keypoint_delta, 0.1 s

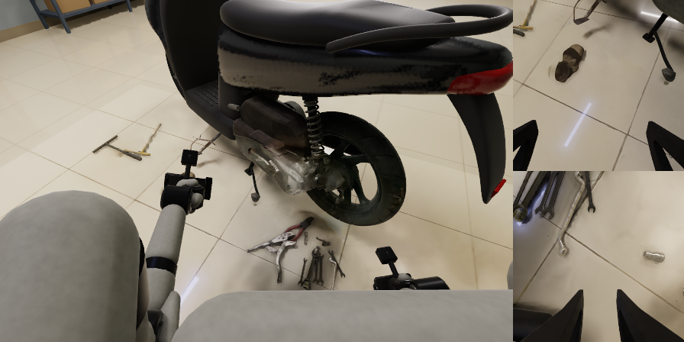R 367 799 279, -6 93 37, 99 0 15, 27. L -215 609 535, -12 63 76, 98 18 0, 89. Base. Camera 1015, -1 72 69, 100 1 0

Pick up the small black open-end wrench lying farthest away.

R500500500495500499504500500 L500500500 B510499507
